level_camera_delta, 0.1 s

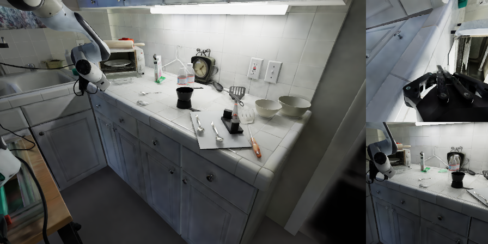R -507 390 1155, -10 53 84, -3 -85 53, 0. Camera 419, 1 51 86, 100 -1 0

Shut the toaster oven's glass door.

R497495509503499498500
